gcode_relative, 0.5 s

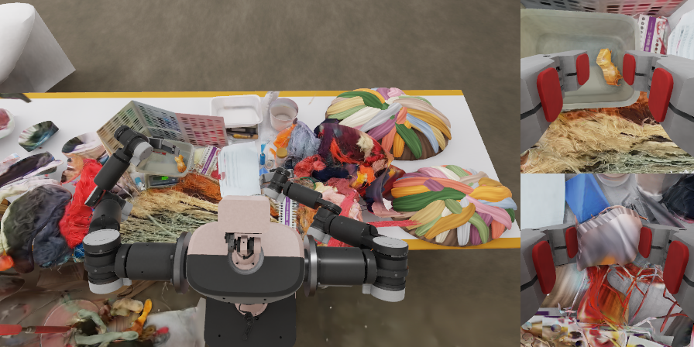R 542 -93 18, 36 7 -93, 19 -98 0, 77. L 576 392 224, 38 -10 -92, -17 -98 4, 46. Camera -170 -33 1473, 46 0 -89, 2 -100 1

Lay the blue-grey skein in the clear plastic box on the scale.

T1 G91 G1 X-0.8 Y-1.3 Z19.6 A0.0 B0.0 C0.0 S76.6
T2 G91 G1 X0.0 Y0.0 Z0.0 A0.0 B0.0 C0.0 S45.6
